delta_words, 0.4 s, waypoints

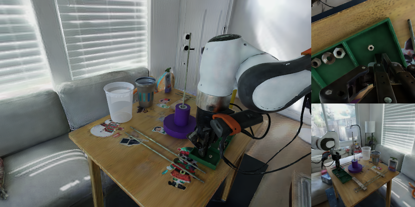R 157 408 431, 0 100 0, -89 0 -45, 7. Camera 424, 1 48 88, 100 -2 0

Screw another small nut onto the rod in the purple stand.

R up 37 away 3 ccw 4 close 7
